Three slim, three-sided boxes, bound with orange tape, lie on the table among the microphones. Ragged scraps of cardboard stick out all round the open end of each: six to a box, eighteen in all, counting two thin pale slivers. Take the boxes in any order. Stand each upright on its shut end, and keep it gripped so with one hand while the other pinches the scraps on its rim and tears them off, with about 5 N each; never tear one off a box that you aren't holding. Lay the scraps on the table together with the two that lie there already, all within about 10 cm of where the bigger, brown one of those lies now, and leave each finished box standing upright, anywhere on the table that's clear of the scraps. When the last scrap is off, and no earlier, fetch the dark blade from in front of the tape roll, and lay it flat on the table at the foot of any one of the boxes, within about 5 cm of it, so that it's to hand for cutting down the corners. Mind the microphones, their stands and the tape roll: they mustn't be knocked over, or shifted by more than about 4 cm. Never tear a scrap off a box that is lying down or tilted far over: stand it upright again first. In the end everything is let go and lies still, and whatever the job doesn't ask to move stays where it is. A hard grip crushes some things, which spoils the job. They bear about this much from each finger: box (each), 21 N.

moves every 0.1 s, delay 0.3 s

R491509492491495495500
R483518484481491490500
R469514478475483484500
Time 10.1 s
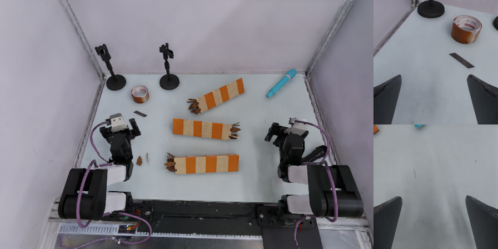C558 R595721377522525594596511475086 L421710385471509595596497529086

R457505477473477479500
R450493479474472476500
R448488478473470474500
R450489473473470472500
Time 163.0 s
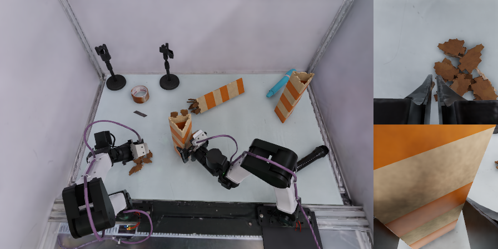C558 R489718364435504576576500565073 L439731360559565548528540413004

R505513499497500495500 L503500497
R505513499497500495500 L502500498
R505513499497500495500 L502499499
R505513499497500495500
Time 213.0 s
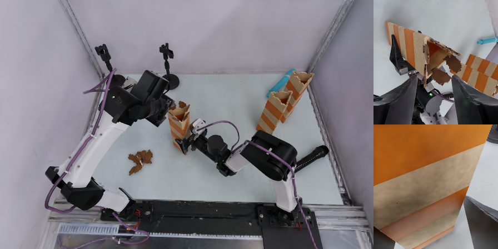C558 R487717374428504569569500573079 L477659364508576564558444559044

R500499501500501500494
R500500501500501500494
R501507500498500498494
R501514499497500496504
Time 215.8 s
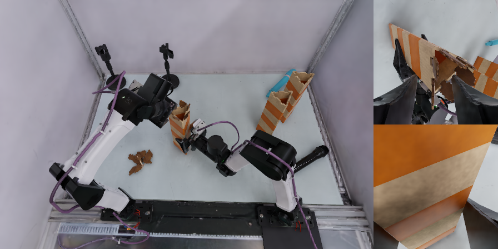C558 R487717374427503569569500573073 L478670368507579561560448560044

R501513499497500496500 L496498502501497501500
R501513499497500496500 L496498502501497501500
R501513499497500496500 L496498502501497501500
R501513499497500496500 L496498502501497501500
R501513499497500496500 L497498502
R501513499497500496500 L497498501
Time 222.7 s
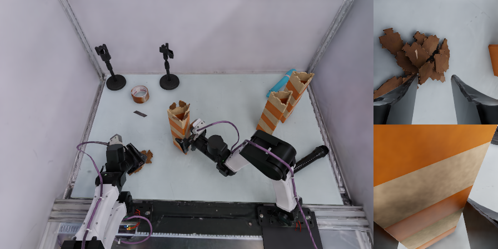C558 R486717374427503568568500573073 L441729352511568573581451532043

R502511499497501496500 L525434489485486495500
R502511499497501496500 L525436488485485496500
R502511499497501496500 L524435490486482497500
R502511499497501496500 L522434491487480498500
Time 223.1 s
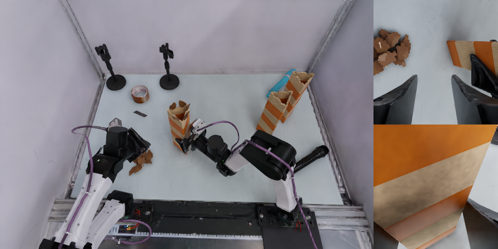C558 R486717374427503568568500573073 L453699353515570570578448535044

R502511499497501496500 L523435492490479498500
R502511499497501496500 L522437493493480498500
R502511499497501496500 L523443494497481497500
R502511499497501496500 L522446496501482496500
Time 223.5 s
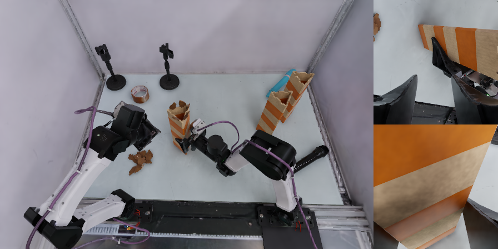C558 R486717374427503568568500573073 L465679353515575564572448545044

R502511499497501496500 L521473510501483497500
R502511499497501496500 L520500524501483499500
R502511499497501496500 L510522526499489502500
R502511499497501496500 L506526523500496502500
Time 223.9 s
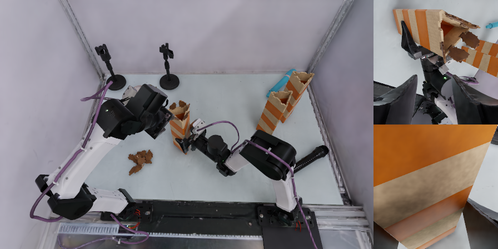C558 R486717374427503568568500573073 L481657353515575564563443553044

R502511499497501496500 L500523519
R502511499497501496500 L497518519502498499500
R502511499497501496500 L495510514503497499500
R502511499497501496500 L493503510503496499500
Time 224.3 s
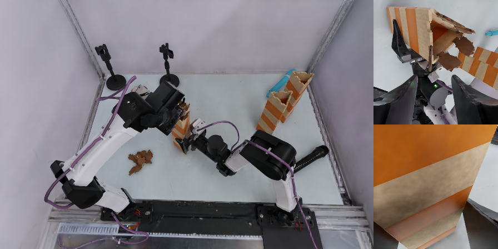C558 R486717374427503568568500573073 L485666359508579561561448560044

R502511499497501496500 L493499506503497500500
R502511499497501496500 L492497503503497500500
R501511499497501496500 L492496502503498500500
R502511499497501496500 L492496502502498500500
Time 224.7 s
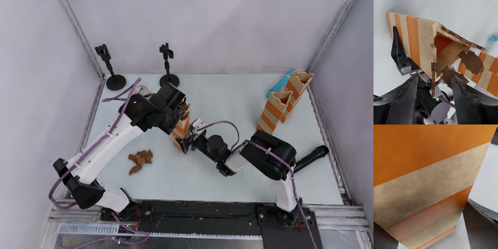C558 R486717374427503568568500573073 L485672363506579561560448561044

R502511499497501496500 L492495501502498500500
R502511499497501496500 L492494501502498500500
R502511499497501496500 L493495500
R502511499497501496500 L495496500
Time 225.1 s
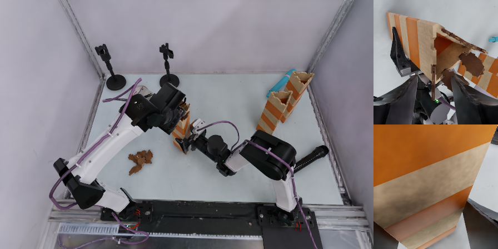C558 R486717374427503568568500573073 L485672363506579561560448561044

R502511499497501496500 L496498501
R502511499497501496500 L497501501
R502511499497501496500 L498501501
R502511499497501496500 L499502501
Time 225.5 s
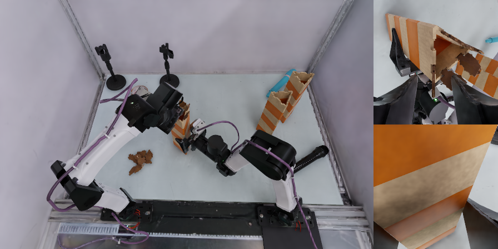C558 R486717374427503568568500573073 L484670363507578562559446561044

R502511499497501496500
R502511499497501496500
R502511499497501496500
R502511499497501496500
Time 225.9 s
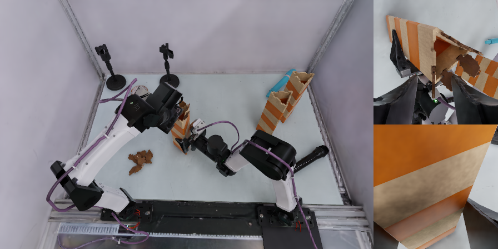C558 R486717374427503568568500573073 L483670363506578563559446561044

R502511499497501496500
R502511499497501496500
R502511499497501496500
R502511499497501496500
R502511499497501496500 L500501500500500501460
R502511499497501496500 L500501500500500501460
R502511499497501496500 L500500499500500500469
R502511499497501496500
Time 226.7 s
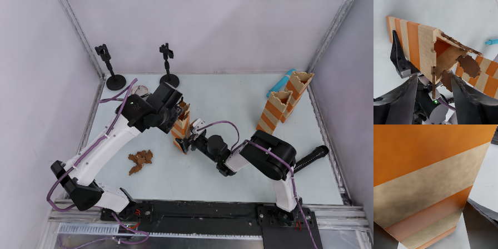C558 R487717374427503568568500573073 L483671364506578563559447561037

R502511499497501496500
R502511499497501496500
R501511499497501496500 L503497501505511505499
R501511499497501496500 L505494503510522510499
R502511499497501496500 L505492503515534516499
R502511499497500496500 L505491502519542519499
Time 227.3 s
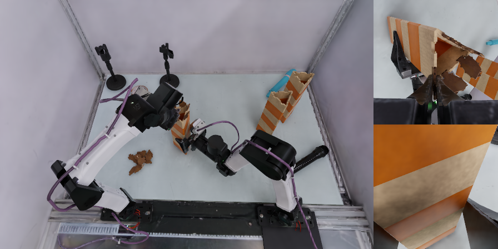C558 R487717374427503568568500573073 L483671364505578563560447560002

R502511499497500496500 L503487498518543519499
R502511499497500496500 L501484495516541518499
R502511499497501496500 L495472490512531512499
R502511500496501497500 L491461487511521505499
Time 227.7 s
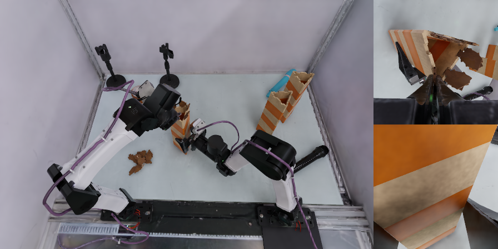C558 R486717374427503568568500573073 L483670364514570570582453531002

R503511500496502497500 L480473482509516500499
R502511499497501497500 L472491481507513497499
R502511499497501497500 L462525487505511497499
R502511499497501496500 L462547497504511498499
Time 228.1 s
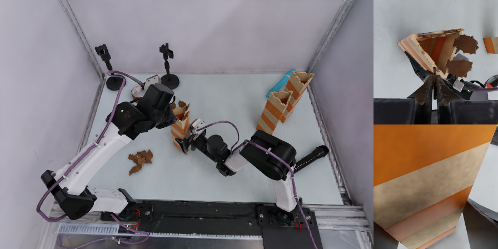C558 R486717374427503568568500573073 L481665362523566571592461506002

R502511499497501496500 L467559510505511497499
R502511499497500496500 L472559520508511497499
R502511499497500496500 L476557526511512496499
R502511499497500496500 L477554529513512496499
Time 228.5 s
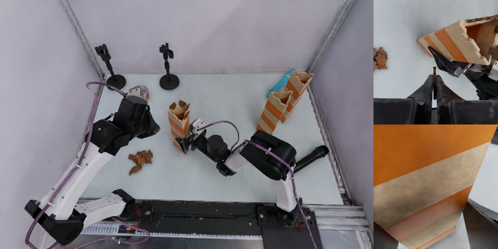C558 R486717374427503568568500573073 L465677358522568570593464506002

R502511499497500496500 L476551532515512496499
R502511499497500496500 L473551534517511497499
R502511499497500496500 L477550530516510497499
R502511499497500496500 L481549526514509498499
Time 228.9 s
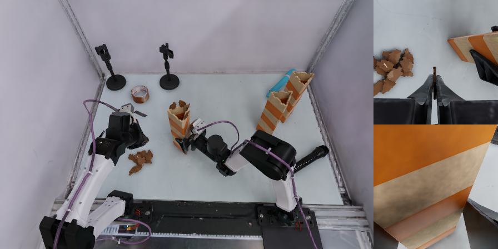C558 R486717374427503568568500573073 L450704361521571567593465508002

R502511499497500496500 L493537516511508498499
R502511499497500496500 L500527510509507497499
R502511499497500496500 L505507511511506497499
R502511499497500496500 L505496513511505497499
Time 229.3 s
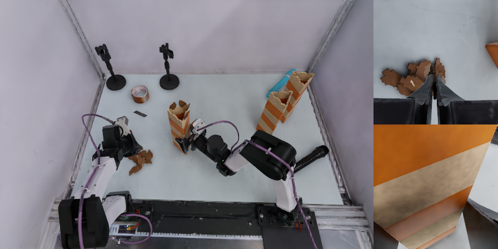C558 R486717374427503568568500573073 L440728363522572566593464508002

R502511499497500496500 L505492511509504497499
R502511499497500496500 L505492508507504497499
R502511499497500496500 L506492507506504497499
R502511499497500496500 L506493506505504497499
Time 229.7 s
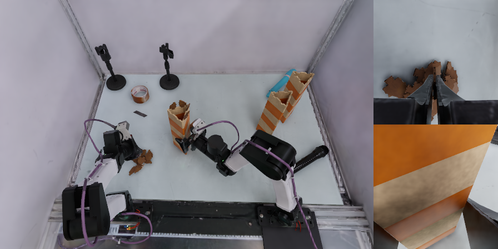C558 R486717374427503568568500573073 L439734364523570568593464505002

R502511499497500496500 L505494505505503497499
R502511499497500496500 L504496504503502498499
R502511499497500496500 L502498502
R501511499497500496500 L502499501
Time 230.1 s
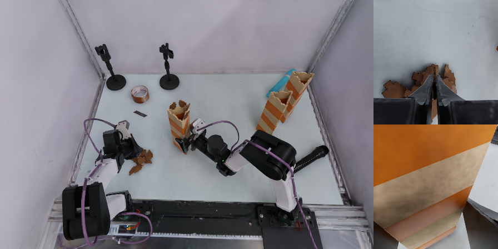C558 R486717374427503568568500573073 L439733365525568569593463502002

R502511499497500496500 L501499500
R502511499497500496500
R502511499497500496500
R502511499497500496500 L500500499500500500525
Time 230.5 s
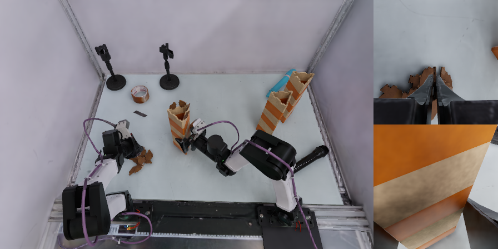C558 R486717374427503568568500573073 L440732366528566570592461500002

R502511499497500496500 L500500500500500500525
R502511499497500496500 L500500499500500500521
R502511499497500496500
R502511499497500496500
R502511499497500496500
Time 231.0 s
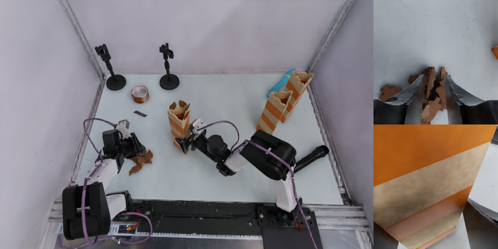C558 R486717374427503568568500573073 L440732366528565570592461500025

R502511499497500496500
R502511499497500496500 L500490493495499502524
R502511499497500496500 L500479487490498503524
R502511499497500496500 L507455485491498509517
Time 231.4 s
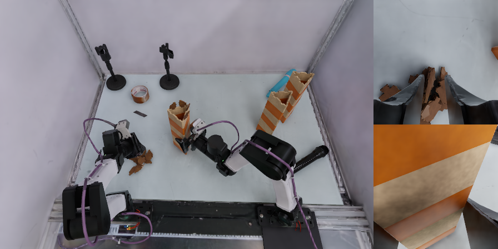C558 R486717374427503568568500573073 L440732366528565570592461500026

R502511499497500496500 L514435488494499515500
R502511499497500496500 L524429483496501519500
R502511499497500496500 L525432478496500521500
R502511499497500496500 L524438474495499523500
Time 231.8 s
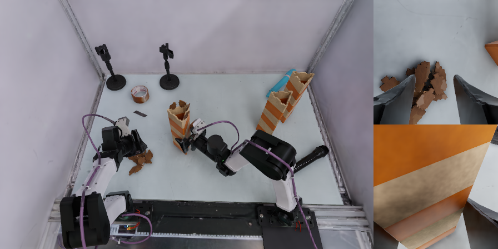C558 R486717374427503568568500573073 L442723365526568569594465500049

R502511499497500496500 L522440474496498525500
R502511499497500496500 L522439476499497528500
R502511499497500496500 L521439478502495530500
R502511499497500496500 L524442478506496534500
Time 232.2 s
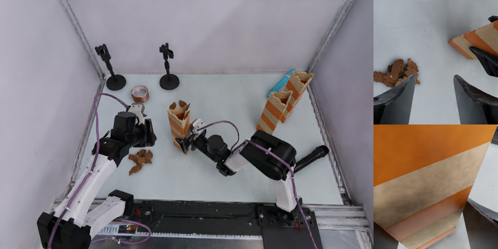C558 R486717374427503568568500573073 L459694360524568569597483484049

R502511499497500496500 L526443480510497537500
R502511499497500496500 L532450484515499536500
R502511499497500496500 L536452489520500534500
R502511499497500496500 L532471512518498525500
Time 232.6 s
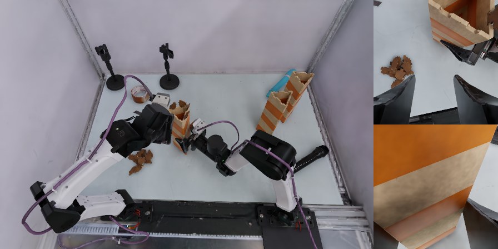C558 R486717374427503568568500573073 L475676353516569570596504474049

R502511499497500496500 L529487534514496517500
R502511499497500496500 L510505547509494510500
R502511499497500496500 L500510549506496506500
R502511499497500496500 L495507543505497503500
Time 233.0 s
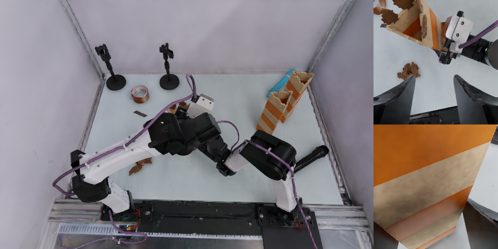C558 R486717374427503568568500573073 L495666350505563578589533468049

R502511499497500496500 L495507536504498502500
R502511499497500496500 L494501526504498501500
R502511499497500496500 L493500520504497501500
R502511499497500496500 L493498512504497501500
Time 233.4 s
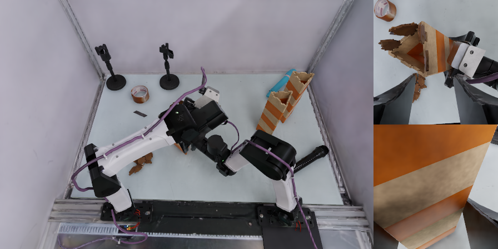C558 R486717374427503568568500573073 L495670361498561579588538472049

R502511499497500496500 L495497508503497501500
R501511499497500496500 L495497505503497501500
R502511499497500496500 L495496504503497501500
R502511499497500496500 L495496504503497501500
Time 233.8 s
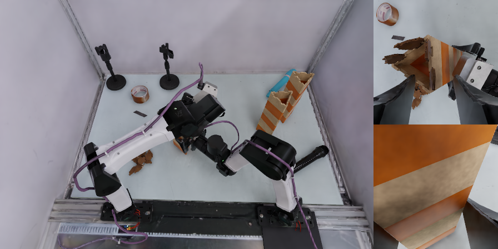C558 R486717374427503568568500573073 L495671366498560580589538474049

R502511499497500496500 L495496504503497501500
R502511499497500496500 L495496504503497501500
R502511499497500496500 L495497504503498501500
R502511499497500496500 L495497504502498501500
R502511499497500496500 L497498503
R502511499497500496500 L497499501
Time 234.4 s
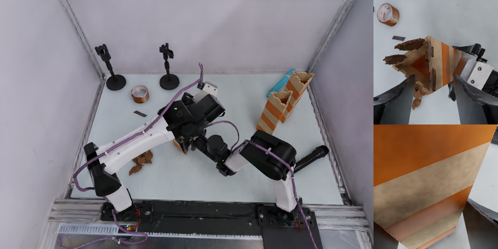C558 R486717374427503568568500573073 L494671367497559580589539474049

R502511499497500496500
R502511499497500496500
R502511499497500496500
R502511499497500496500 L500500499500500500460
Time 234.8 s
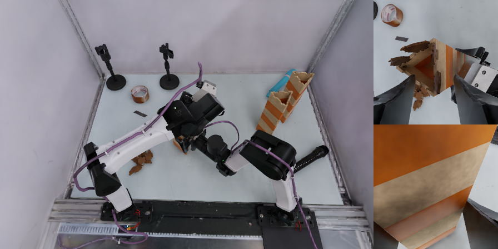C558 R486717374427503568568500573073 L493670368496558581589539477049

R502511499497500496500 L500500499500500500460
R502511499497500496500 L500500499500500500462
R502511499497500496500 L500500499500500500489
R502511499497500496500
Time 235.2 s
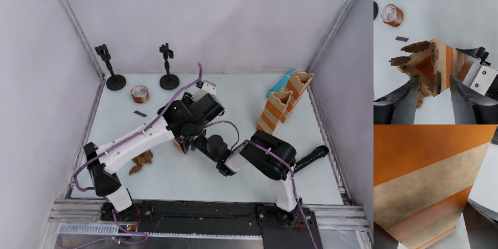C558 R486717374427503568568500573073 L493670368495558581589540477025

R502511498497500496500
R502511499497500496500
R502511499497500496500
R502511499497500496500 L507498499500515501499
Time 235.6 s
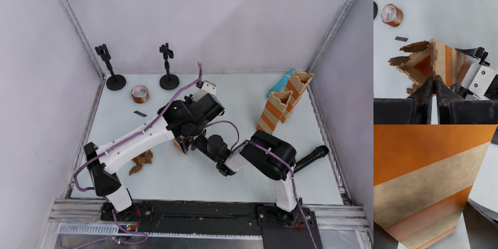C558 R486717375427503568568500573073 L493670368496558581589539477002

R502511499497500496500 L515496499500529501499
R502511498497500496500 L516494495500543500499
R502511498498500496500 L516493492499553500499
R502511498497500496500 L511490491498552500499
R503511499497501497500 L508486490498549501499
R504512499496502497500 L513474493500536501499
